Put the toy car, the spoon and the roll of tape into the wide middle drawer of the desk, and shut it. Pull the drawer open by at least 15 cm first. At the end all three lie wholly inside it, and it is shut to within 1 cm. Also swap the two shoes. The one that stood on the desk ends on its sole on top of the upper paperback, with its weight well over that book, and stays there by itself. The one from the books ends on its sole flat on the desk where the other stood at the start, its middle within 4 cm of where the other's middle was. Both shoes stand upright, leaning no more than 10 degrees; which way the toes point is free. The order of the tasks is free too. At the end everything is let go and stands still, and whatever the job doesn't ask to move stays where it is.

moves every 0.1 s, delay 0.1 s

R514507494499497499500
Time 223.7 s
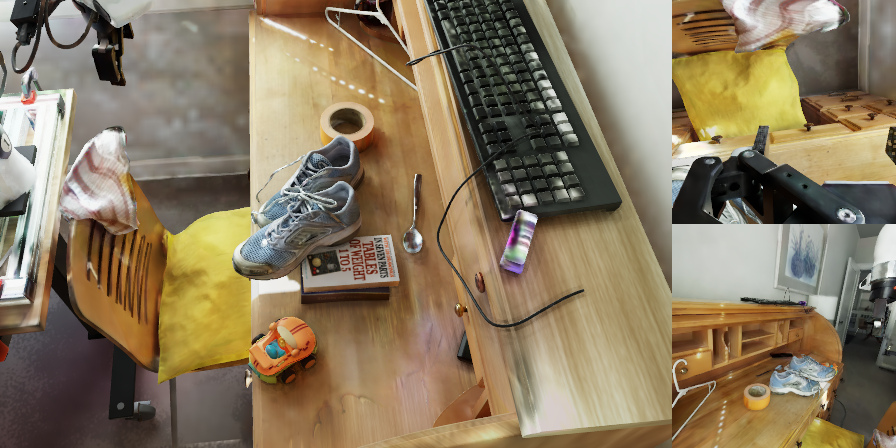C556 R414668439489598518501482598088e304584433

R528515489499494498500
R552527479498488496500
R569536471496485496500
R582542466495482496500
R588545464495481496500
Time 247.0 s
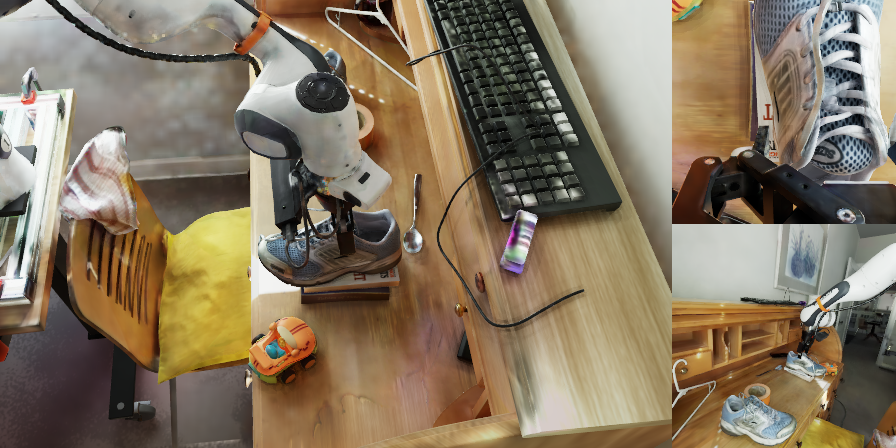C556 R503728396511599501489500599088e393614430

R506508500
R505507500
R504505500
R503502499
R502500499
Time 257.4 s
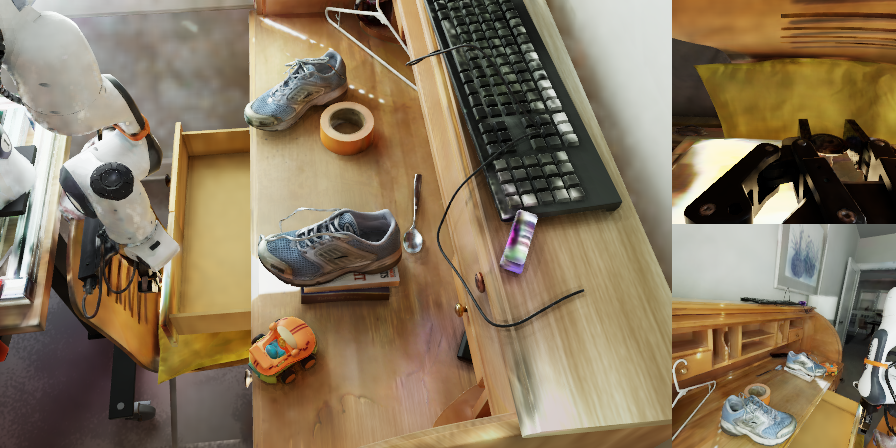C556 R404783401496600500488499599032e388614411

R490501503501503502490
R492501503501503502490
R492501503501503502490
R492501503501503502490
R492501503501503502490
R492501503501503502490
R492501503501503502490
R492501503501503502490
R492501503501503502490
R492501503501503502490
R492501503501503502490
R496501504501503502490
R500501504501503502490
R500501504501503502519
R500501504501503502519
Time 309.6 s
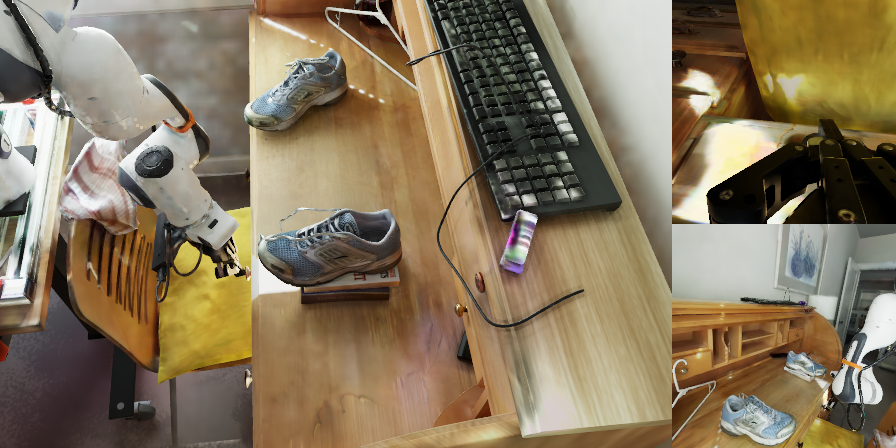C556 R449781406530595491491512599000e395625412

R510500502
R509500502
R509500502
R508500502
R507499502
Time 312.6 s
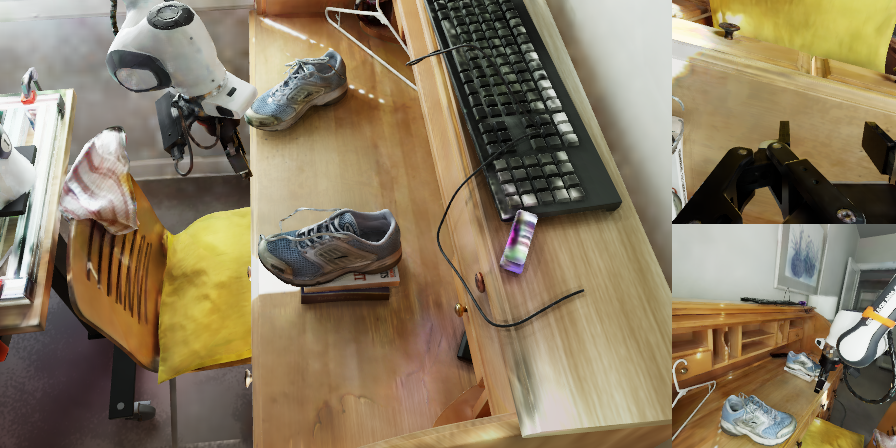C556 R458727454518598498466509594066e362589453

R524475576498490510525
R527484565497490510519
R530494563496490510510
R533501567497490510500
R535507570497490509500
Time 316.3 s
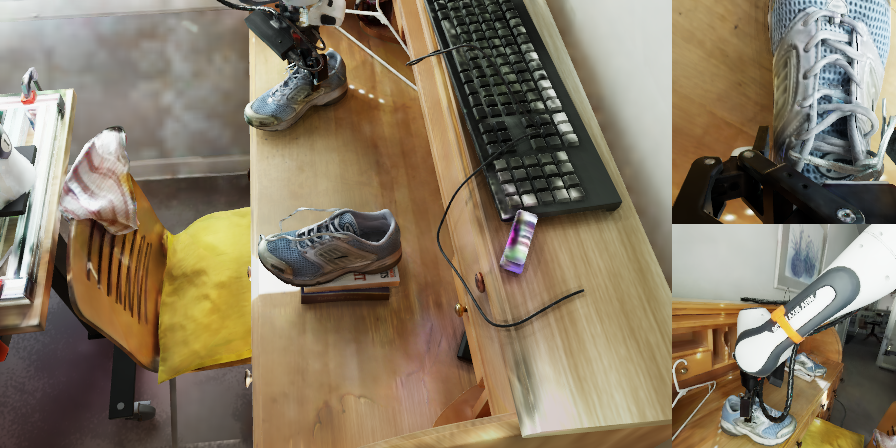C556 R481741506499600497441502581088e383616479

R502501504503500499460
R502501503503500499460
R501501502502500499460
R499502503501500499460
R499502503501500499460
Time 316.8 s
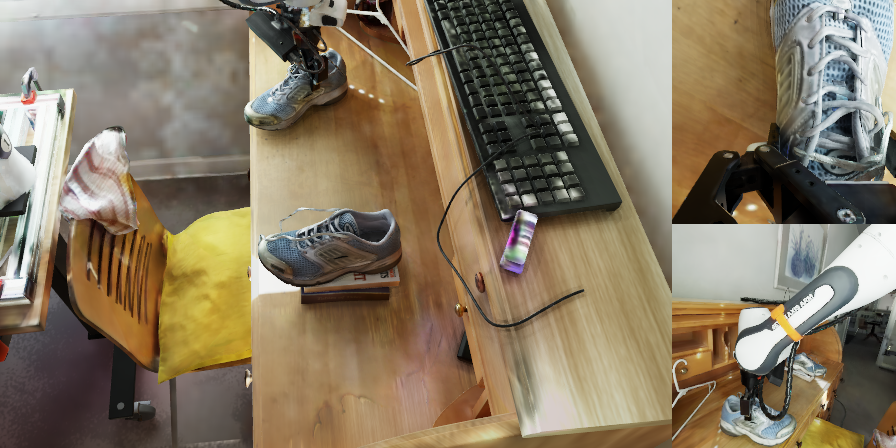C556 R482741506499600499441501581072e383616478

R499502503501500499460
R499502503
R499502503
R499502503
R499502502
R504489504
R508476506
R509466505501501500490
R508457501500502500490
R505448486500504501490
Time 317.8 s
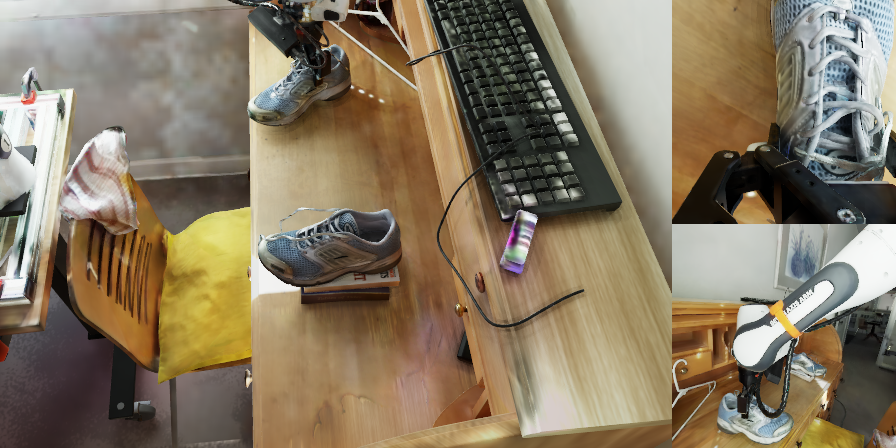C556 R485736509501600501441500581072e382614477

R503442471499506502490
R504441449498508502490
R505443433498509502490
R504453419497510502490
R502462412498509502490
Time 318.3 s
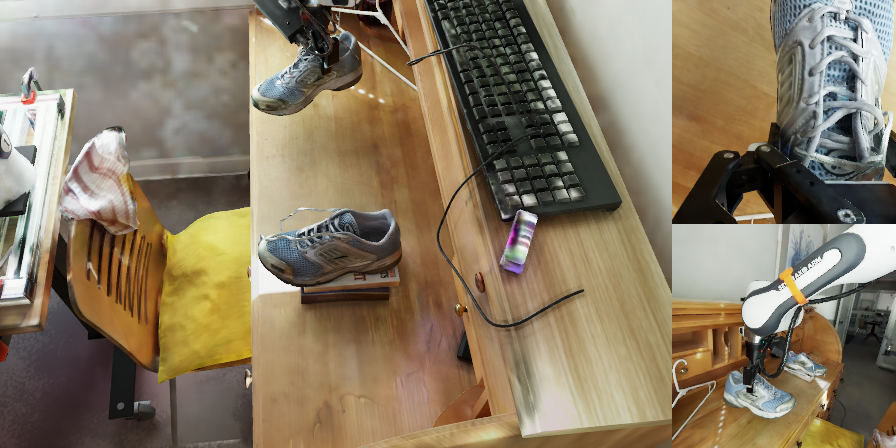C556 R490719494502600502448500586072e381608471

R501474410498509503490e496478464
R500483411498508503490
R501495413498508503490
R501503416498508502490
R502513421498508502490
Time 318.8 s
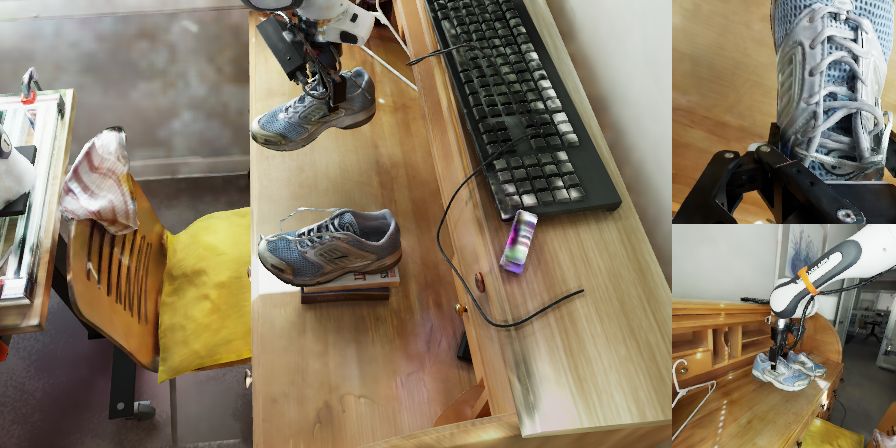C556 R493716460501600501459499591072e382605460

R504521425499508501490
R506529439499506500490
R507535452499504500490
R506539472
R505541487
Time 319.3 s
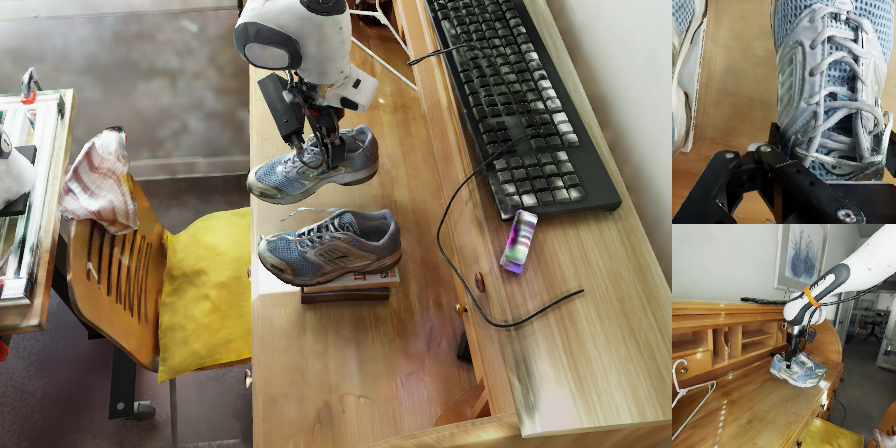C556 R494730435500600501466499594072e388609454

R504534497
R502527501
R499515500
R496507499
R496499497
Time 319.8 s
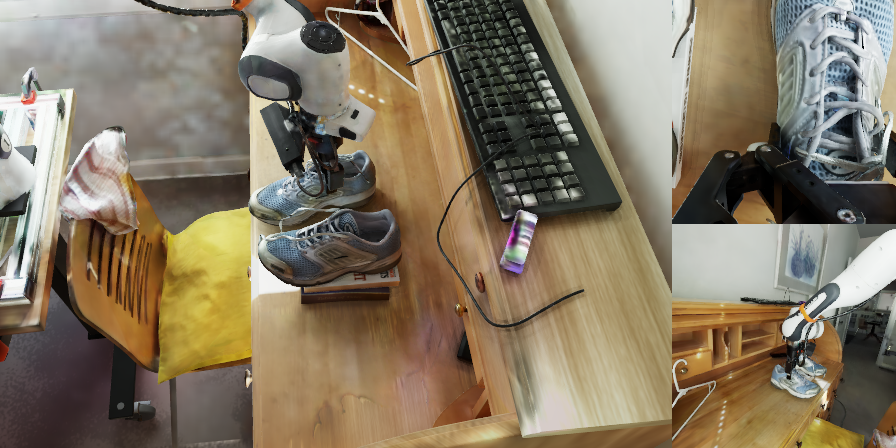C556 R493740436500600500465500594072e392614455

R496496497
R496496497
R496496497
R496496497
R496496497
R496496497
R496496497
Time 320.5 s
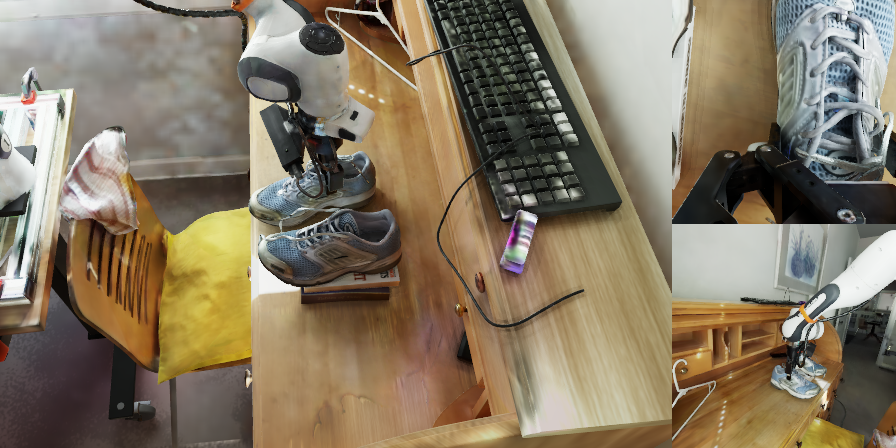C556 R493740436500600500466500594072e392614455

R496497498
R497497498
R498497499
R500497499
R501497500
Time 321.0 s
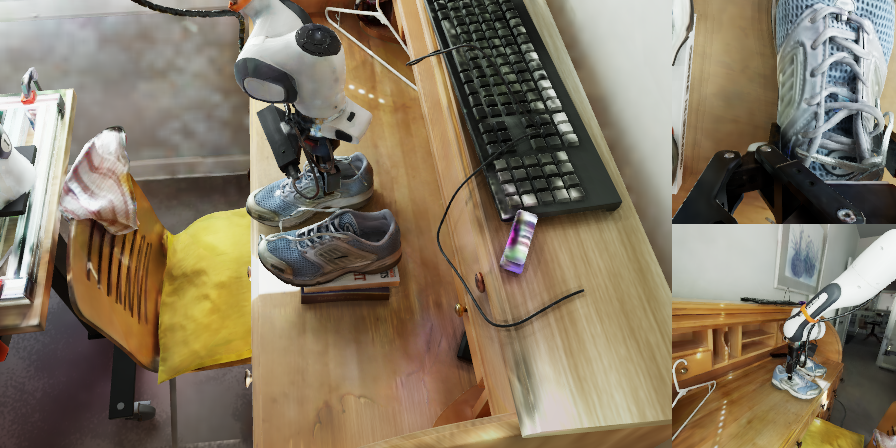C556 R492740435500600501466499594072e392613454

R501497500
R501498500
hold
hold
hold
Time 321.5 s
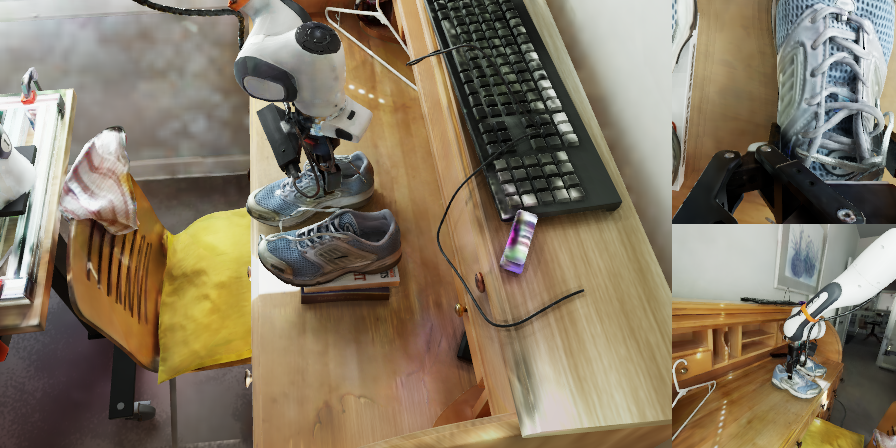C556 R492739435501600500465500594071e391613454

hold
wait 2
R500500500500501501517
R500500500500501501517
R501500501500501500517
R501500501500501500511
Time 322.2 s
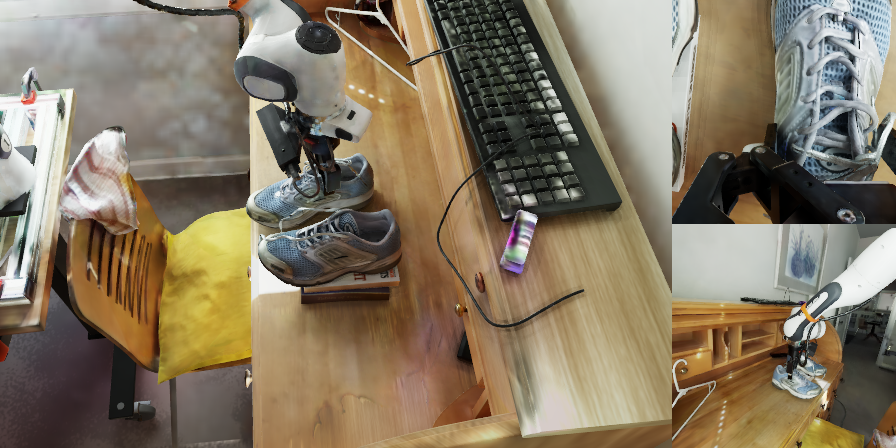C556 R492739435500600500465500594086e391613454

R500502501
R499503501
R499504500
R500503500
R500503500
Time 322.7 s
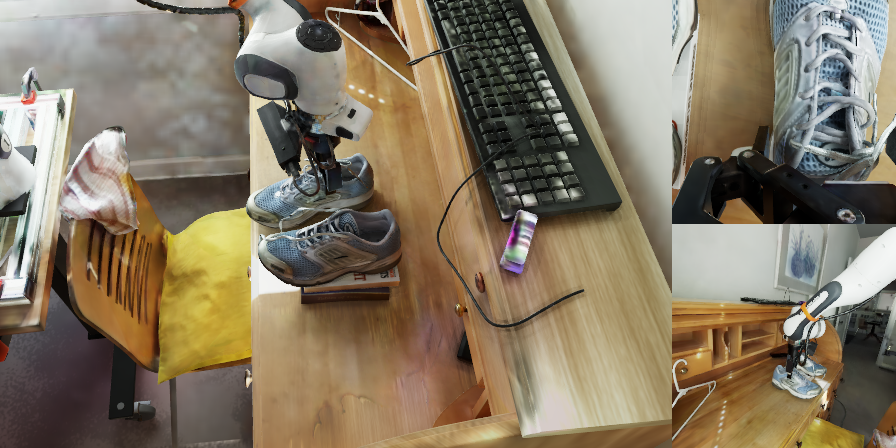C556 R492739435500600500466500594088e390612454

R500503500
R500503500
R500503500
R500486500
R501468500
R498446499
R494429500
R480421499
R466420498
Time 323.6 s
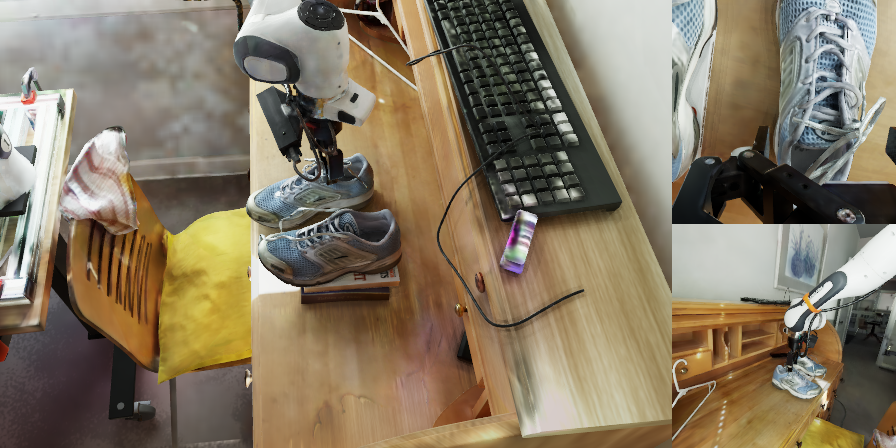C556 R492721434500600498466502594088e384605453

R458433499
R453447501
R463468503
R473484504
R483494504
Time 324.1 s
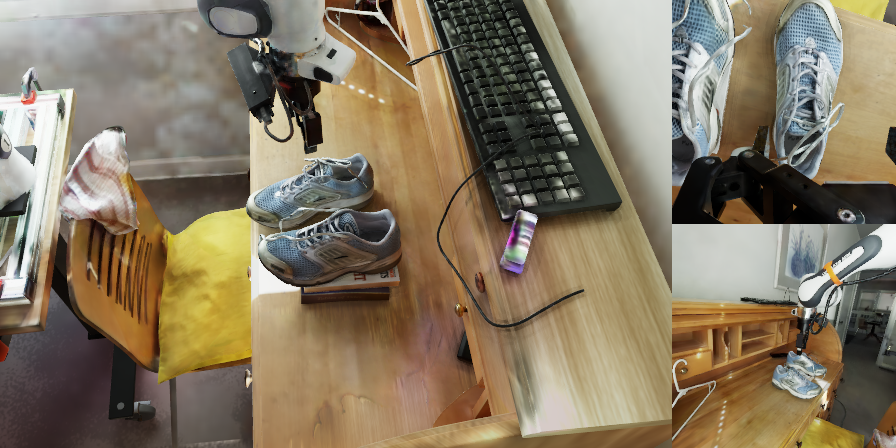C556 R482705434500600499466501594088e373595450

R490499502
R494499502
R496498501
R497496501
R499496501
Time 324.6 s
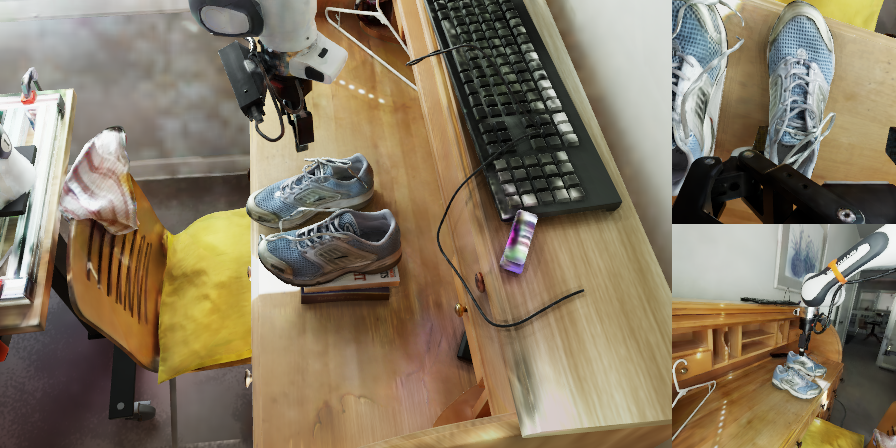C556 R480705434499600500466500594088e371593449

R500496500
hold
hold
hold
R501502500
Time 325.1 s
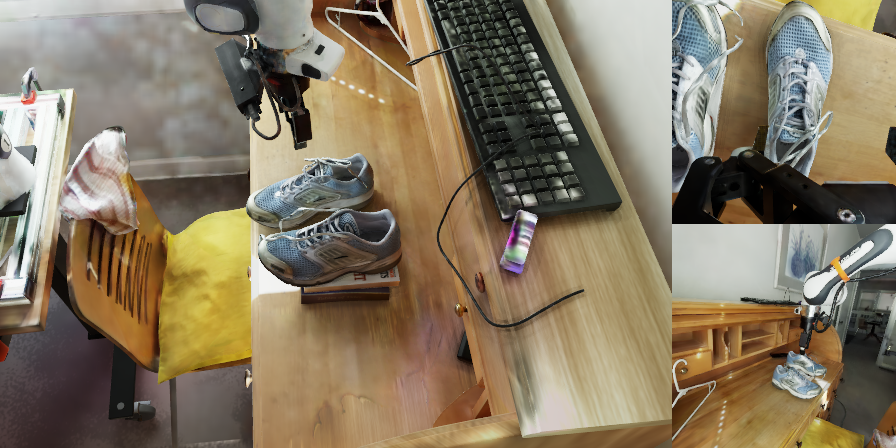C556 R479704434500600500466500594088e369592449

hold
hold
hold
hold
hold
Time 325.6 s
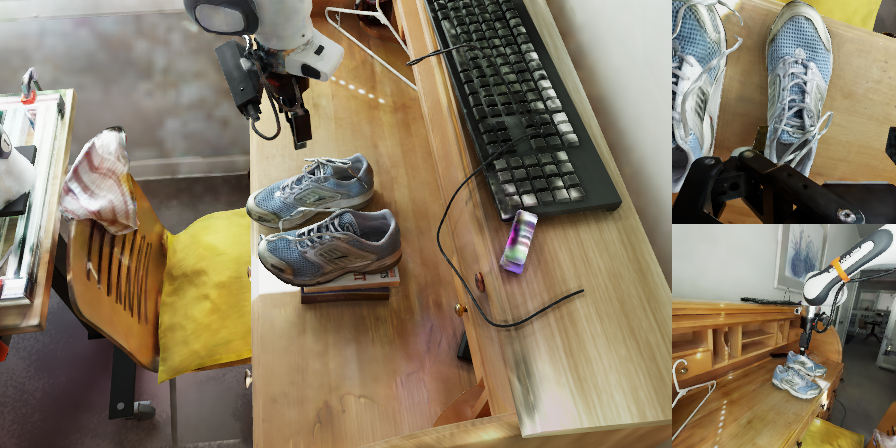C556 R479704434500600500466500594088e369592449

hold
hold
hold
hold
hold
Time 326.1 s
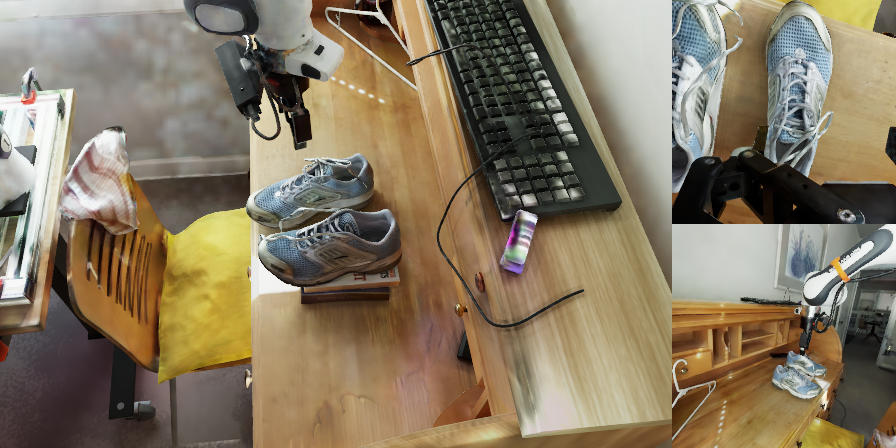C556 R479704434500600500466500594088e369592449

hold
hold
hold
hold
hold
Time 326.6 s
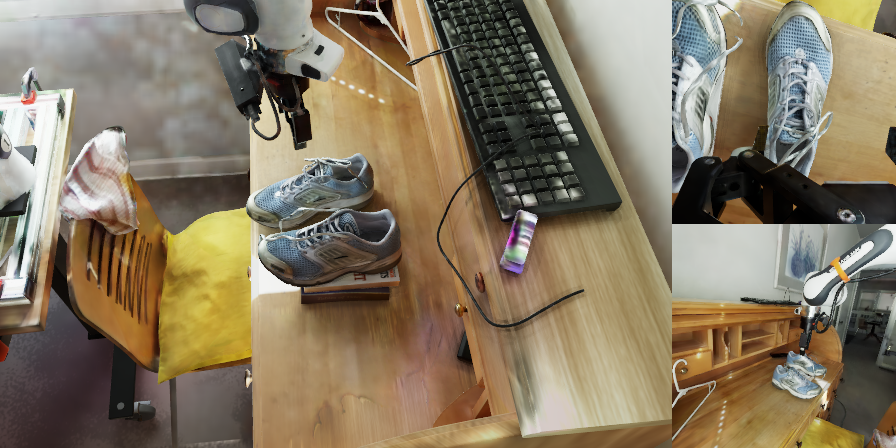C556 R479704434500600500466500594088e369592449

done
